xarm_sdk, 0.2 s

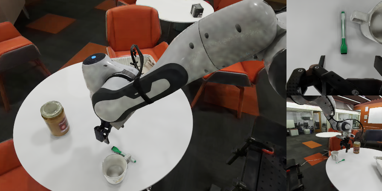R 678 146 123, -17 1 -98, 4 100 0, 88. Camera 412 458 769, 31 -63 -71, -86 -51 7
arm.set_servo_cartesian([678.4, 145.6, 123.4, 179.9, -10.1, 177.7])
arm.set_gripper_position(846)

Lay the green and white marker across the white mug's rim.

arm.set_servo_cartesian([677.1, 146.8, 114.9, 179.9, -11.1, 177.7])
arm.set_gripper_position(465)
